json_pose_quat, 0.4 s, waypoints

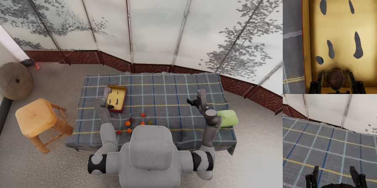R 471 -354 259, 80 17 -57, 23 -97 4, 70. L 527 308 27, 34 -6 -94, -17 -99 0, 55. Camera -103 32 1397, 48 -1 -88, -2 -100 -1
{"right": {"position": [0.471, -0.354, 0.259], "rotation": [0.035, -0.879, -0.114, -0.461], "gripper": 0.070}, "left": {"position": [0.527, 0.308, 0.027], "rotation": [0.015, 0.981, -0.085, 0.174], "gripper": 0.055}}

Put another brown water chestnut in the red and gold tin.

{"left": {"position": [0.525, 0.303, 0.067], "rotation": [0.020, 0.979, -0.092, 0.179], "gripper": 0.056}}
